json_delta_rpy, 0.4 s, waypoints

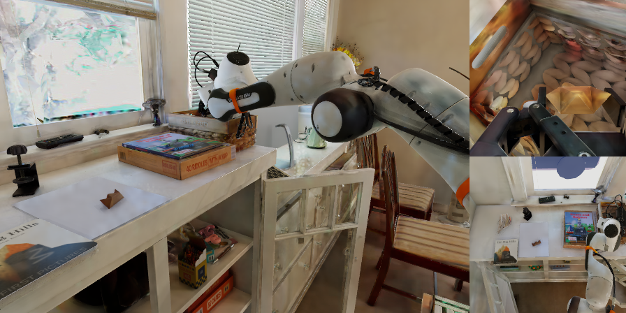R 882 -362 93, 61 -41 -68, -76 -53 -37, 62. Camera 146 558 303, 54 -79 -29, -82 -57 0

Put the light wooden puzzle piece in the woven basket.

{"arm": {"position": {"x": 0.7, "y": -6.2, "z": -23.0}, "rotation": {"roll": 1.2, "pitch": -0.7, "yaw": -1.3}, "grip": 0.26}}
